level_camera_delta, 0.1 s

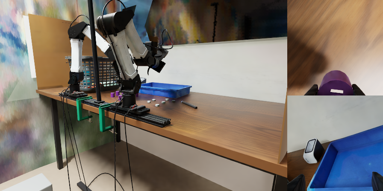R 83 15 1070, 25 8 97, 81 53 -25, 56. L -92 179 1033, 38 92 -7, -10 -3 -99, 26. Camera 242, 0 20 98, 100 0 0

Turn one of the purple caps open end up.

R481498508504489510499 L511461509480490498494
